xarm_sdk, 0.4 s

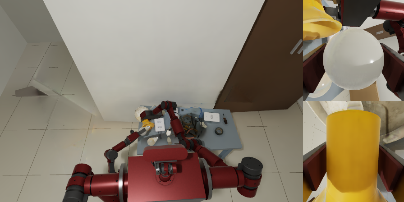R 555 94 54, 8 52 -85, 25 -84 -49, 51. L 408 109 148, 60 -77 -21, -14 -36 92, 57. Camera -166 41 1382, 56 -1 -83, -5 -100 -3
right.set_servo_cartesian([554.7, 93.7, 54.1, -150.3, -11.3, 10.1])
right.set_gripper_position(471)
left.set_servo_cartesian([408.1, 109.4, 148.4, 102.7, -18.7, 33.9])
left.set_gripper_position(531)

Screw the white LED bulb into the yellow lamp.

right.set_servo_cartesian([555.0, 90.7, 78.4, -150.5, -11.3, 9.1])
right.set_gripper_position(88)
left.set_servo_cartesian([410.5, 107.0, 148.2, 102.4, -17.4, 34.4])
left.set_gripper_position(156)
